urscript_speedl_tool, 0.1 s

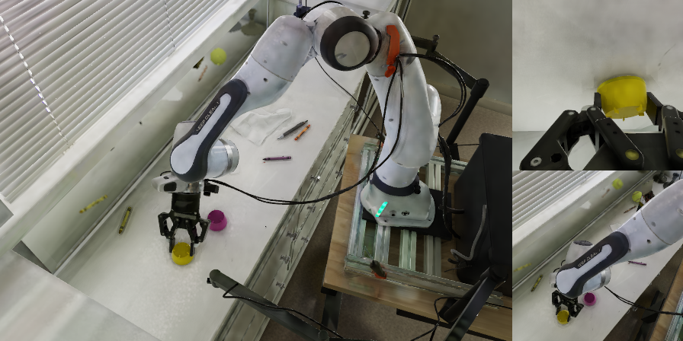R -193 983 504, -10 75 -65, 97 -5 -22, 54. Camera 1004, 0 78 62, 100 -1 0

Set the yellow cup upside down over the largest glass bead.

speedl(in_tool([-0.003, -0.009, 0.013, -0.04, -0.03, -0.01]), a=5)
rq_move(194)
